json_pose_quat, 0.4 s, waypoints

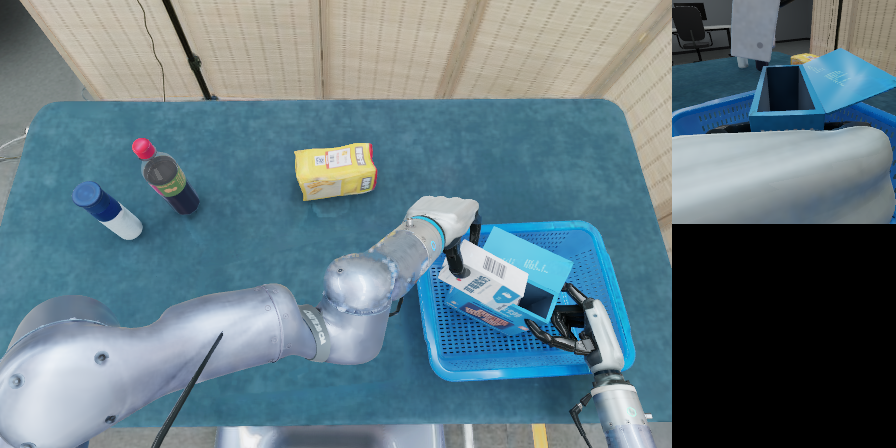R 361 -340 140, 47 88 -9, 88 -47 -3, 51, tips -14 90 121, -28 133 141, -30 78 90, -45 81 82, -56 79 62. L 407 -201 249, -44 -62 -65, 89 -39 -22, 37, tips 9 91 118, 28 125 140, 27 77 85, 41 83 72, 57 79 64. Camera 229 -7 838, 36 0 -93, 2 -100 1
{"right": {"position": [0.361, -0.340, 0.140], "rotation": [0.359, -0.637, -0.370, -0.573], "gripper": 0.051, "thumb": [-0.014, 0.090, 0.121], "index": [-0.028, 0.133, 0.141], "middle": [-0.030, 0.078, 0.090], "ring": [-0.045, 0.081, 0.082], "little": [-0.056, 0.079, 0.062]}, "left": {"position": [0.407, -0.201, 0.249], "rotation": [0.136, 0.734, 0.535, -0.396], "gripper": 0.037, "thumb": [0.009, 0.091, 0.118], "index": [0.028, 0.125, 0.140], "middle": [0.027, 0.077, 0.085], "ring": [0.041, 0.083, 0.072], "little": [0.057, 0.079, 0.064]}}

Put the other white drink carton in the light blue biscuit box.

{"right": {"gripper": 0.003}, "left": {"position": [0.406, -0.248, 0.241], "rotation": [0.163, 0.733, 0.506, -0.425], "gripper": 0.000, "thumb": [0.009, 0.090, 0.119]}}
